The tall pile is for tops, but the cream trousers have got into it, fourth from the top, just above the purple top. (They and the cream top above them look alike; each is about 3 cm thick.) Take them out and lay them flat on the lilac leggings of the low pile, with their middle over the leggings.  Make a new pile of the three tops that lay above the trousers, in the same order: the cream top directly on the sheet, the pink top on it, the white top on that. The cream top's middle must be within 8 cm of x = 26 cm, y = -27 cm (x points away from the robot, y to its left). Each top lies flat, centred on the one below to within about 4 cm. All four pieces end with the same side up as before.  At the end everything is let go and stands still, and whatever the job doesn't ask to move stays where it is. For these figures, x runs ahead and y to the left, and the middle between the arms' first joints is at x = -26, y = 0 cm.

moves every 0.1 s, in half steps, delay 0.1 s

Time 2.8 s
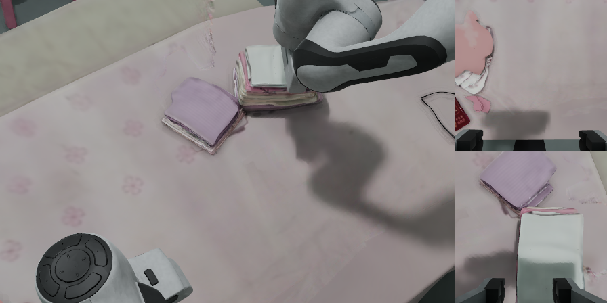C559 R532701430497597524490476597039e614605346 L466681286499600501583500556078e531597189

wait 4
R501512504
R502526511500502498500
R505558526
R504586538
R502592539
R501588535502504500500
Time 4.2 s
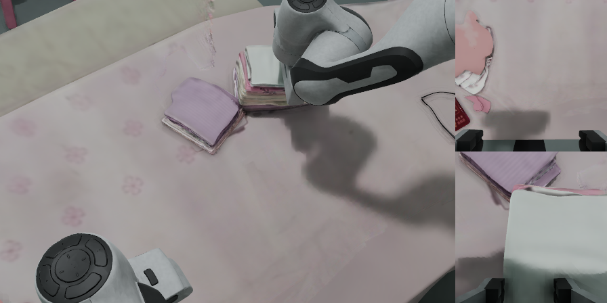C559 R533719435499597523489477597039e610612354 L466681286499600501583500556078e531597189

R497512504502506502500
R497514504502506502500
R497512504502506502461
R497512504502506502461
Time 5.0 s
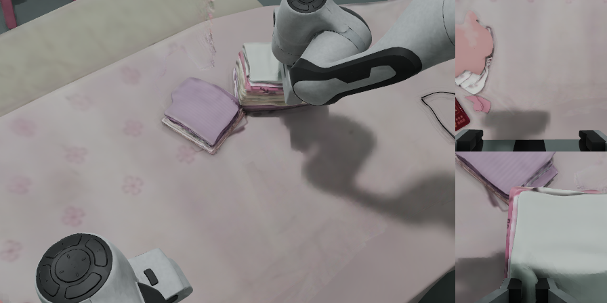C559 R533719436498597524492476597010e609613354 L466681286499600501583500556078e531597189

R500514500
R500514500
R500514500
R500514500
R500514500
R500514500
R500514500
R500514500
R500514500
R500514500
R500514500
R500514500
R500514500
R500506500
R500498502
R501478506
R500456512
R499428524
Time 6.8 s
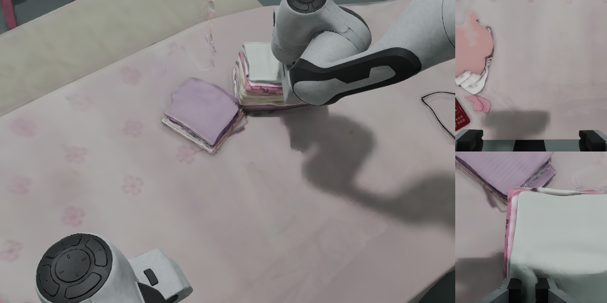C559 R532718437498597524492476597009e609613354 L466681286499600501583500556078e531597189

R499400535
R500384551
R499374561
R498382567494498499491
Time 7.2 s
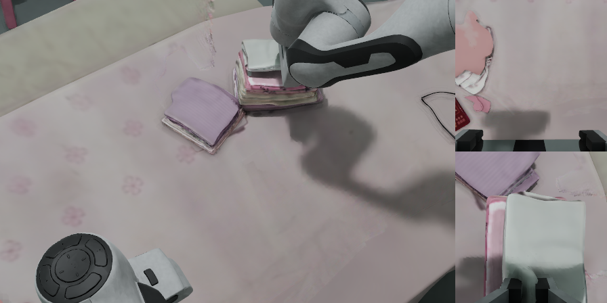C559 R532707445498596527493473596009e610613354 L466681286499600501583500556078e531597189

R496392569492498500491
R491410551492496500491
R484426538492494500491
R477438493492492500491
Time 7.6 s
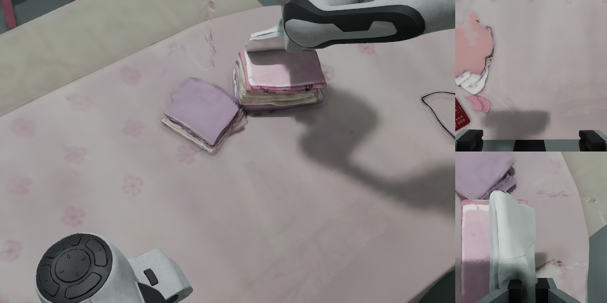C559 R532694455499596528494472596009e611613356 L466681286499600501583500556078e531597189

R470444457490490500491
R466452407489488502491
R464454370492484500491
R466458331492482500491
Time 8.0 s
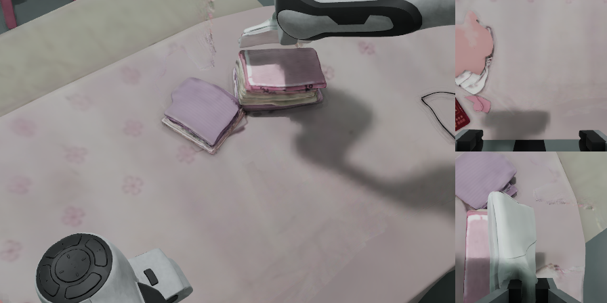C559 R526690450497596526489473596009e610612354 L466681286499600501583500556078e531597189

R471464304494484499491
R477478295496484499491
R483492296498484500491
R491516310500486500491
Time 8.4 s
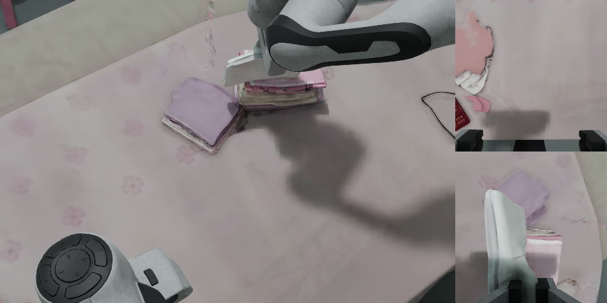C559 R517690424496597523481477595009e611606345 L466681286499600501583500556078e531597189

R496536323502486500491
R497560336502486500491
R497578346502488500491
R498588361502488500491
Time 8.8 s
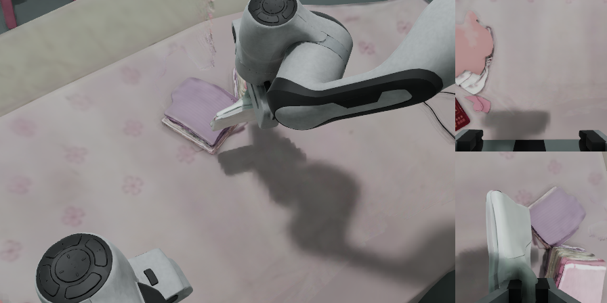C559 R512701399494597522474477594009e611603338 L466681286499600501583500556078e531597189

R496592372502490500491
R495590397502492500491
R495588415502492500491
R499578434500494502491
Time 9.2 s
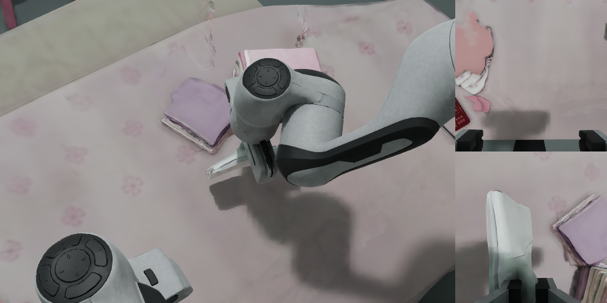C559 R510719380493597521468478592009e606606337 L466681286499600501583500556078e531597189

R505570448498496502491
R515560450496500499491
R523552448492500498491
R532556435489500496491
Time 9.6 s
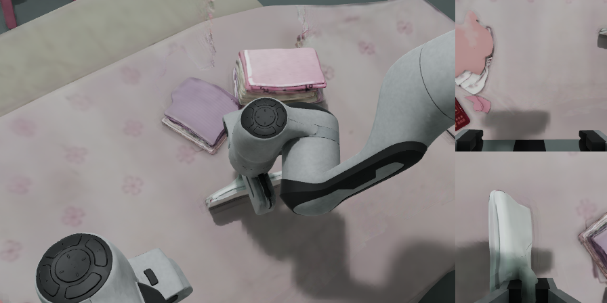C559 R510728373493598519467480592009e602609337 L466681286499600501583500556078e531597189

R539572422483500494491
R539582420479502494491
R534576423479502494491
R525560438480502496491
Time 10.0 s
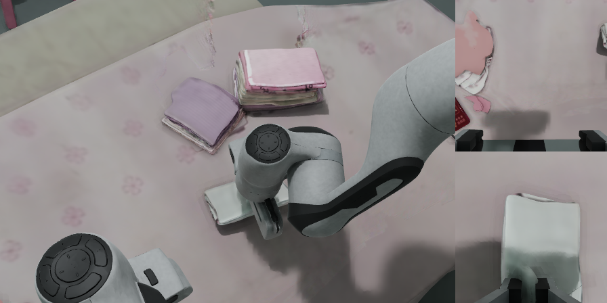C559 R515742362497599511466489593009e599611338 L466681286499600501583500556078e531597189

R518548451482502496491
R513528468488502498491
R508516479490502500491
R504500489494502501530
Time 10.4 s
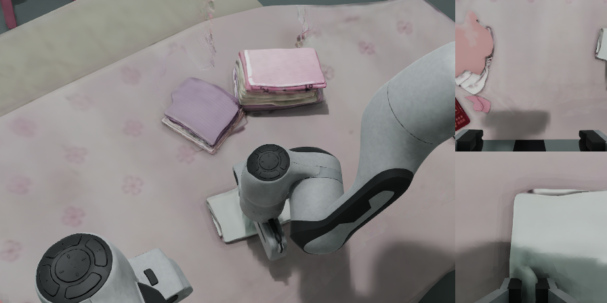C559 R517750356500600505466495594011e596615340 L466681286499600501583500556078e531597189

R504492493494502501530
R504492493494502501527
R503492495496502501505
R503490495
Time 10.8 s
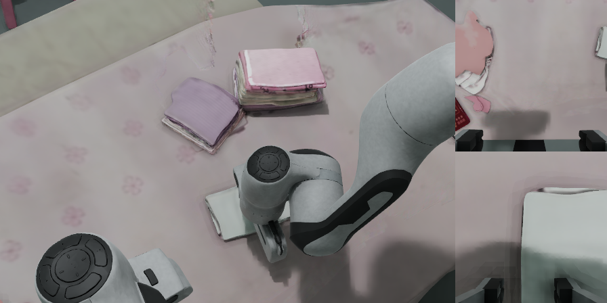C559 R517750355499600505466495594041e595615340 L466681286499600501583500556078e531597189

R503490495
R505490495
R505490497
R506490499
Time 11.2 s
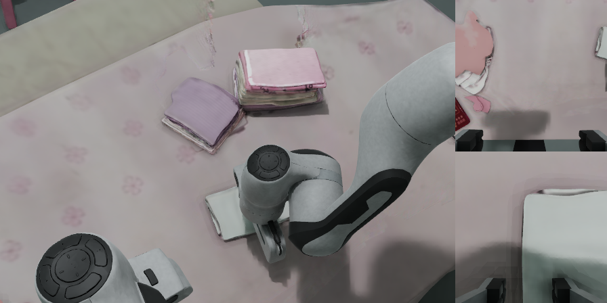C559 R517750355499600503468497595038e595615341 L466681286499600501583500556078e531597189

R506492499
R506492499
R504492499
R502492500
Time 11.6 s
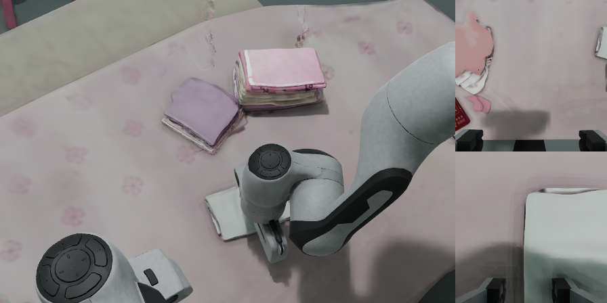C559 R518750355499600503467497594038e596615341 L466681286499600501583500556078e531597189

R500496500
hold
hold
hold
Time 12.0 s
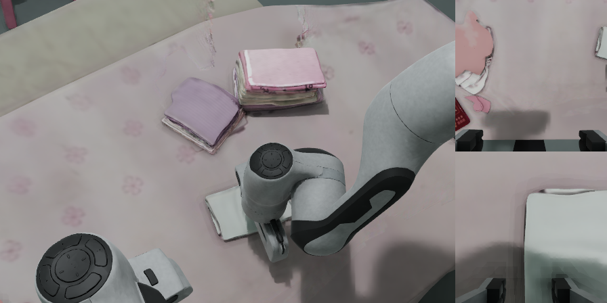C559 R518749355499600503467497594038e597614340 L466681286499600501583500556078e531597189

hold
R499492504
R499482506
R504458529502502500500
R509436553504504501500
R523420595510508500500
R535410626513512499500
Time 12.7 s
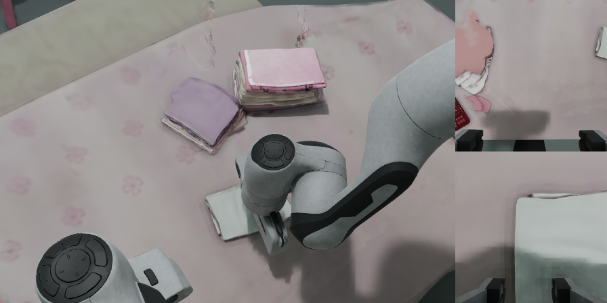C559 R518741363496600506470493595038e601610340 L466681286499600501583500556078e531597189

R543408648515514499500
R546412659516514499500
R544416660517514497500
R540420660517514497500
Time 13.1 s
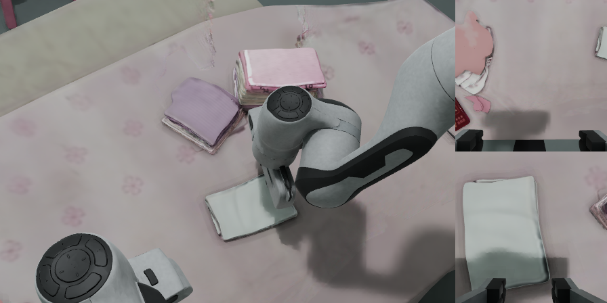C559 R523729384494599513476486596038e608606341 L466681286499600501583500556078e531597189

R534422660515514497500
R532422662515516497500
R531426664511516494500
R530428668509516494500
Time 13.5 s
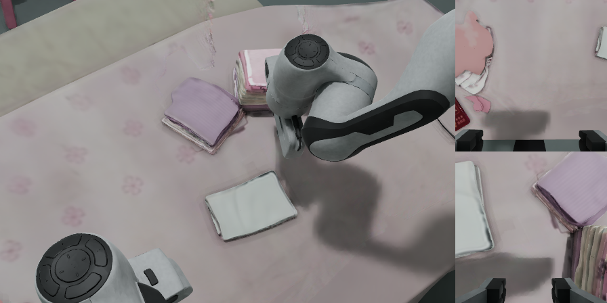C559 R529717409494597522484478596038e613604343 L466681286499600501583500556078e531597189

R526438657505514495500
R523446646501512494500
R511468613497510493500
R503486584497508493500
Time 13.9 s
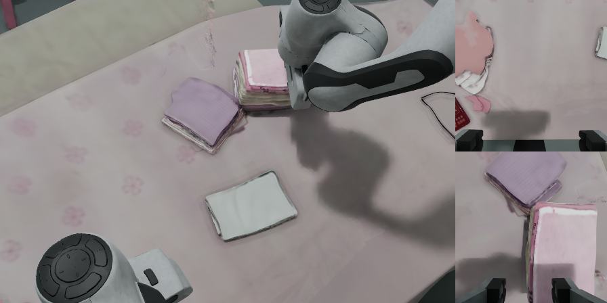C559 R535706430496597525491475596038e616605347 L466681286499600501583500556078e531597189

R492502549497504495500
R488510526497502495500
R491512514497502495500
R494510511497502495500
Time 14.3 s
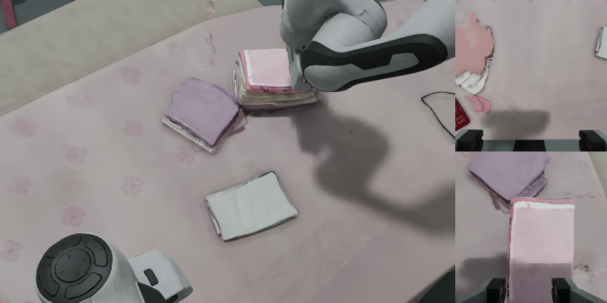C559 R535705435496597525492475596038e615606349 L466681286499600501583500556078e531597189

R494508511497502495500
R494506511497502495500
R494506511
R492506507
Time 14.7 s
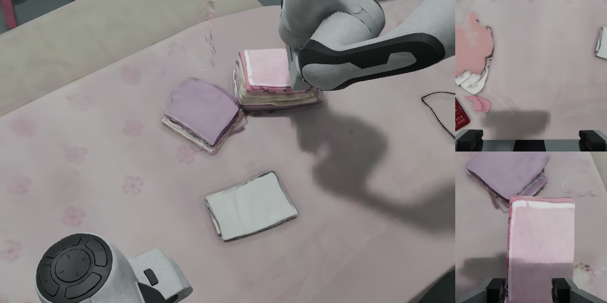C559 R535706436497597524492476597038e615607350 L466681286499600501583500556078e531597189

R495504503
hold
hold
hold
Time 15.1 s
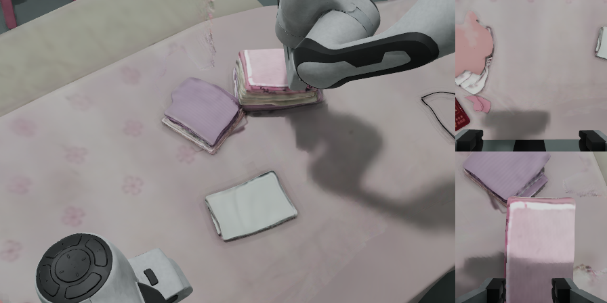C559 R534707436498597524492476597038e614608351 L466681286499600501583500556078e531597189

hold
R504498499
R504498499
R504498499
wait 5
R500512498
R498526498500502498500
R494562499500506498500
R489594502500508500500
R487602503502508500500
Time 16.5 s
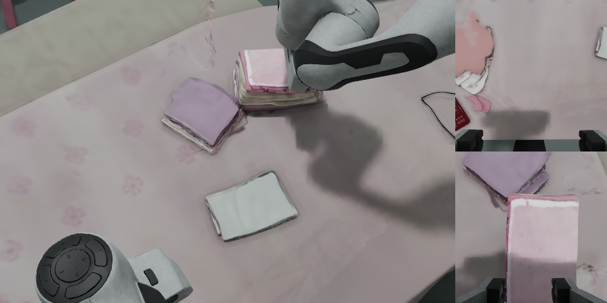C559 R534711435500597522493478597038e612610352 L466681286499600501583500556078e531597189

R484600509504508503500
R485578511505506503500
R487558516507504504500
R487538516507502504500
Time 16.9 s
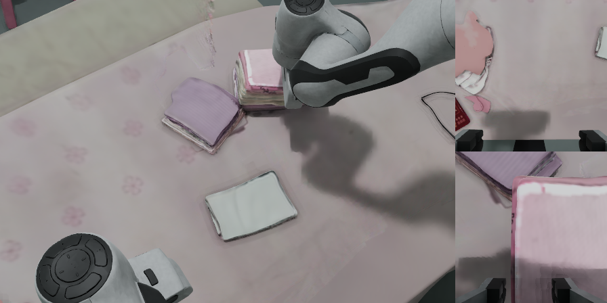C559 R534723434501598520496480598038e609614355 L466681286499600501583500556078e531597189

R487526516508502502500
R487518516508502502500
R487516516508500502500
R487516516508500502462
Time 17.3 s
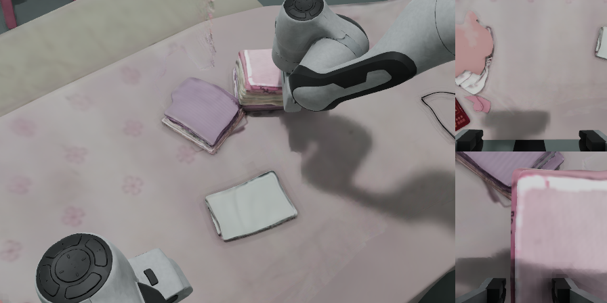C559 R534725435501598521496479598038e608615355 L466681286499600501583500556078e531597189

R487516516508500502462
R487518514508500502477
R490520510505502503491
R492518509504502503491
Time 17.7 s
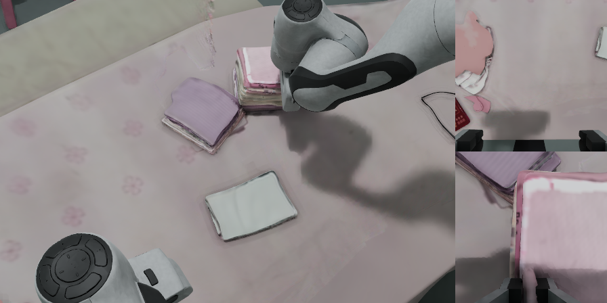C559 R533724436500597524496476597009e608615356 L466681286499600501583500556078e531597189

R495518505502500500491
R497518504
R500516502
R500516500
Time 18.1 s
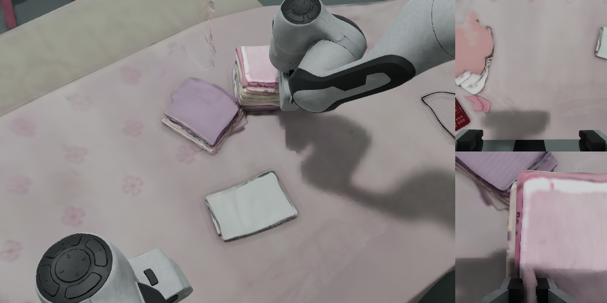C559 R532725437500597525496475597009e608616356 L466681286499600501583500556078e531597189

R500516500
R500516500
R500516500
R500516500
R500516500
R500516500
R500516500
R500516500
R500516500
R500516500
R500508500
R502502502
R501480506
R500460508
R500430520
R502402531
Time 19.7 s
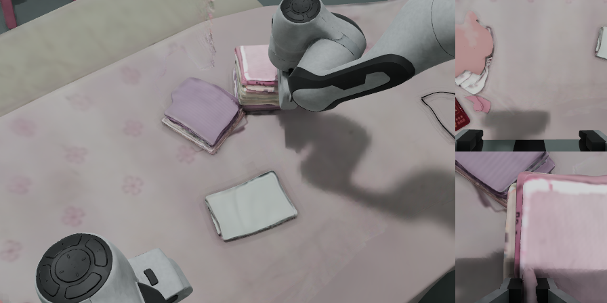C559 R531722439499596526497474596009e608616356 L466681286499600501583500556078e531597189

R506382548
R508372559494500499491
R506380567492498500491
R504392570490498500491
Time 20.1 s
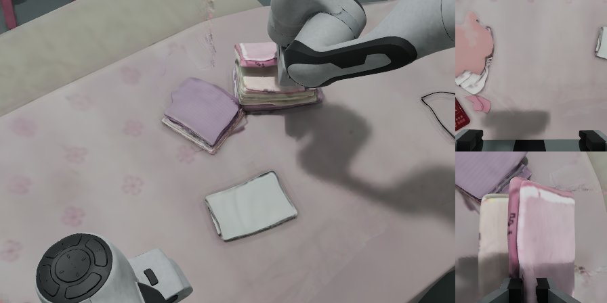C559 R531709448500596528498472596009e609615357 L466681286499600501583500556078e531597189

R500408557490496500491
R493422545489496502491
R485436505489492502491
R478442471489490502491
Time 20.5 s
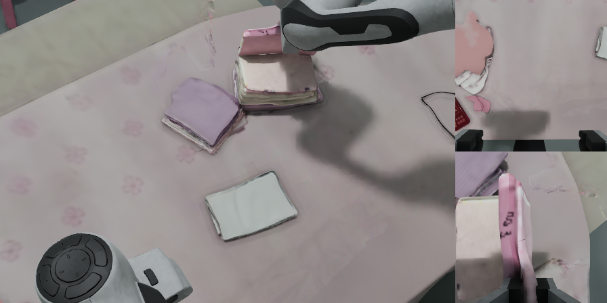C559 R532698457501596528498472596009e610616358 L466681286499600501583500556078e531597189

R471450422489486502491
R471452384490482500491
R472456343492478500491
R476460311492476498491
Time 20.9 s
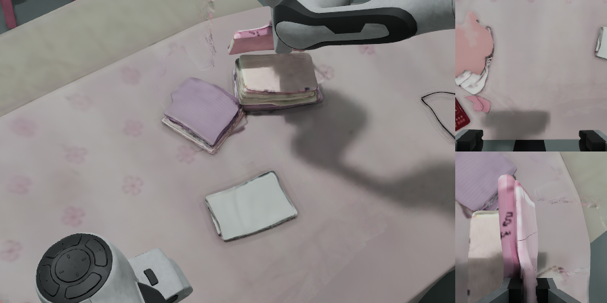C559 R525696448498596526491474596009e610614355 L466681286499600501583500556078e531597189

R481466296494476499491
R486474293496476501491
R493492298498478502491
R497508307500480500491
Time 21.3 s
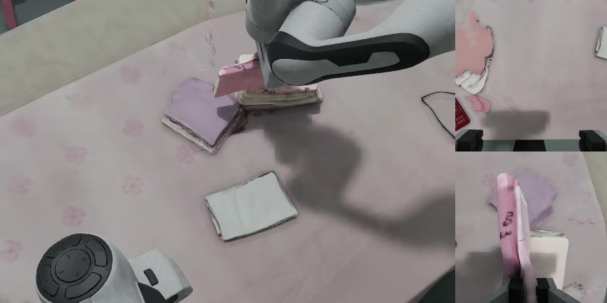C559 R516695420495597523479477595009e611607345 L466681286499600501583500556078e531597189

R499528318502480500491
R500544326502480500491
R502560345502482500491
R502568364502484500491
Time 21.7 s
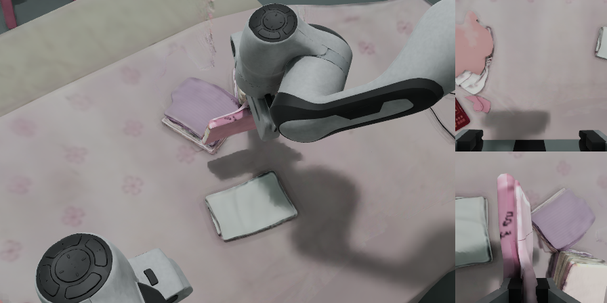C559 R511704395493597522469477592009e611603338 L466681286499600501583500556078e531597189

R506570391502488500491
R506570413502490500491
R512566433500494500491
R516562444498496500491
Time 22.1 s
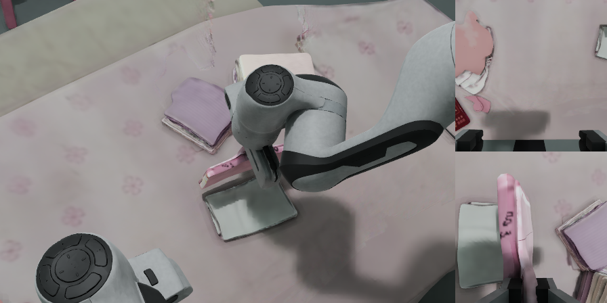C559 R511719378493597521464478590009e607605337 L466681286499600501583500556078e531597189

R524554444494498499491
R531548441492498498491
R539548431489500496491
R543548419485500495491
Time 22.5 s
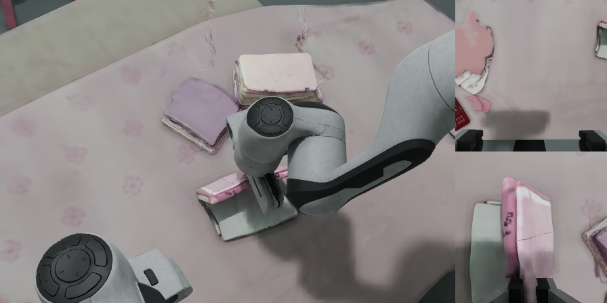C559 R513729371494598517463482591009e604607338 L466681286499600501583500556078e531597189

R541552419483500494491
R539556422481502494491
R531552439480502496491
R524548454482502496491
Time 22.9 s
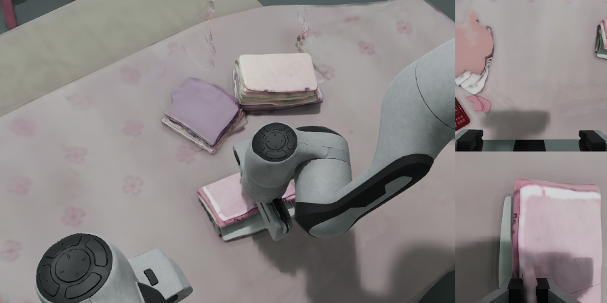C559 R518740361498600510461490592009e602609339 L466681286499600501583500556078e531597189

R516534471486502497491
R512520480488502500491
R507504487492502500530
R506494491494500501530
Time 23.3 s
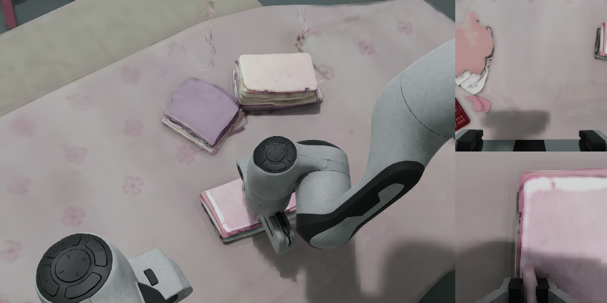C559 R519745358499600506462495592012e599612340 L466681286499600501583500556078e531597189

R506494491494500501526
R508492493494500501505
R507492495
R507492495
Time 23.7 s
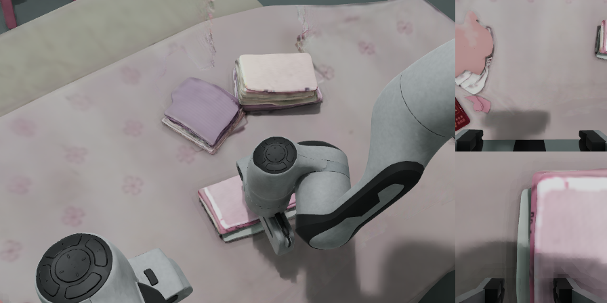C559 R519745357499600505463495593039e599612341 L466681286499600501583500556078e531597189

R507492495
R507494495
R507494495
R507494495
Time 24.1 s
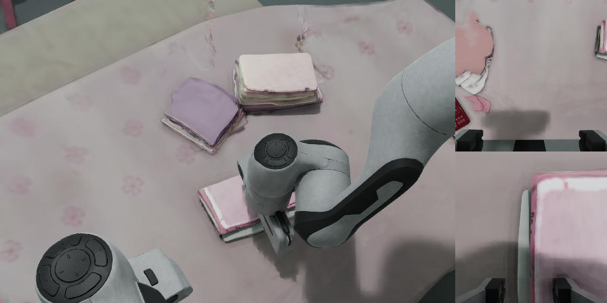C559 R520745357499600503462497593039e600612341 L466681286499600501583500556078e531597189

R505494497
R505494497
R504494499
R502494500
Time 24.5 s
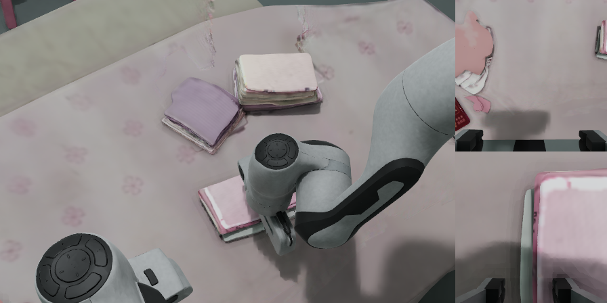C559 R520745356499600502462498592039e600611341 L466681286499600501583500556078e531597189

R500494502
R497496504
R497496504
hold
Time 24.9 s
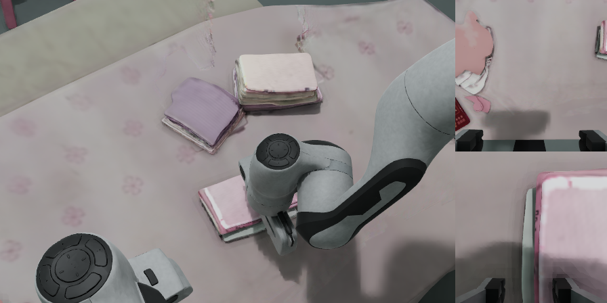C559 R520745357499600503462497592039e601611341 L466681286499600501583500556078e531597189

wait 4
R501490504
R500480508
R504458538504504501500
R511440566506508499500
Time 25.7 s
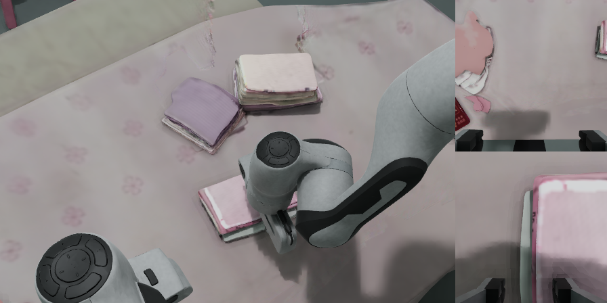C559 R520743358498600503463496593039e602610341 L466681286499600501583500556078e531597189

R522428611508514500500
R531422647510518500500
R533424674513522499500
R533428687513522499500
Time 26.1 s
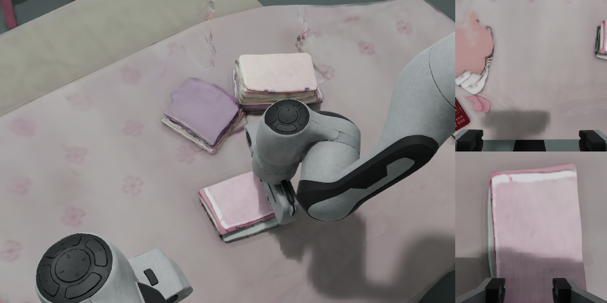C559 R523732377496600508471491595039e608606341 L466681286499600501583500556078e531597189

R530432688513522499500
R525436685513522499500
R523438683513524499500
R521440684511524498500
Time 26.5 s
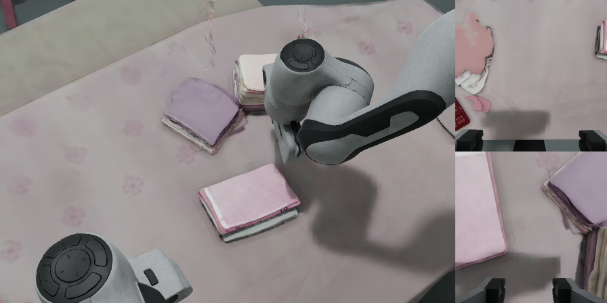C559 R529720406496598517484482597039e613605345 L466681286499600501583500556078e531597189

R515448671511522496500
R512458660509520496500
R503478623505514495500
R495494591503510496500
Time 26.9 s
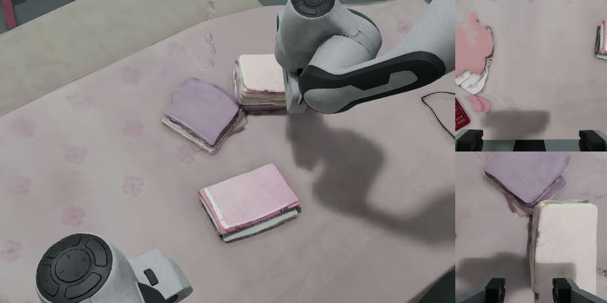C559 R534710430497597524495476597039e614607349 L466681286499600501583500556078e531597189

R491508553501506496500
R488514528
R489516514497500495500
R492514511497500495500
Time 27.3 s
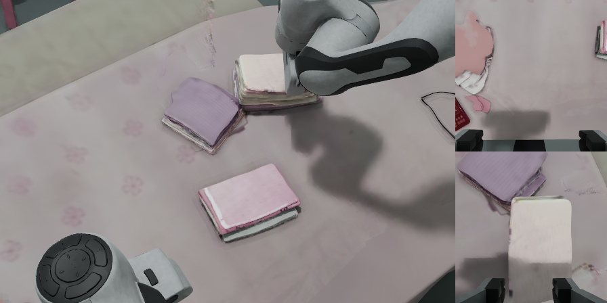C559 R533709435497597525497475597039e613609351 L466681286499600501583500556078e531597189

R492512509497500495500
R494512509497500495500
R492512507
R493510505
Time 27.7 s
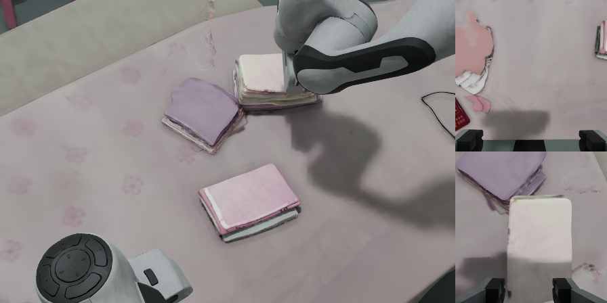C559 R533710436499597524497476597039e613610352 L466681286499600501583500556078e531597189

R496506501
hold
hold
R502496498
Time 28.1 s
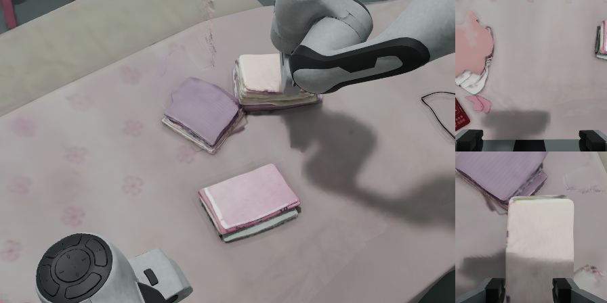C559 R532711437499597524496476597039e611611353 L466681286499600501583500556078e531597189

R502496498
R502498498
R502498498
R502498498
R502498498
R502498498
R502498498
R500512500
R498526500
R491560504
R484592507
R481602510
R478598516
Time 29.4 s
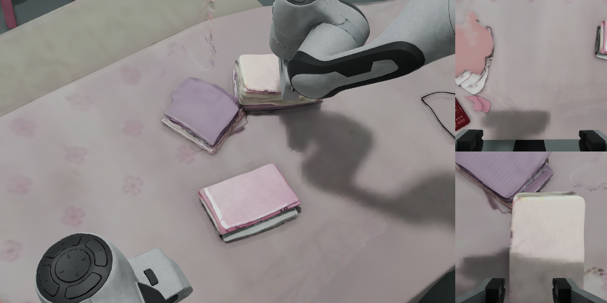C559 R532719435500598521495479598039e610614355 L466681286499600501583500556078e531597189

R481578521507502504500
R483558521507504504500
R486538519509504504500
R488526518509502504500
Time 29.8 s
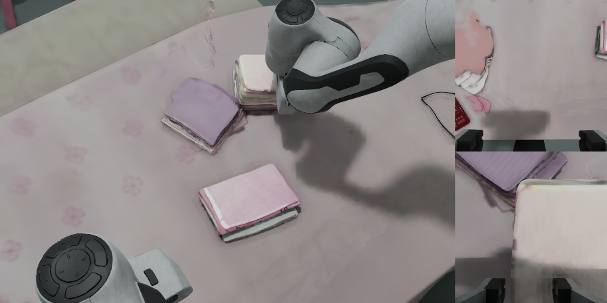C559 R531729436501598520495480598039e606619358 L466681286499600501583500556078e531597189

R488516516509502504500
R491512514507502504500
R491512514507502504461
R491514514507502504461
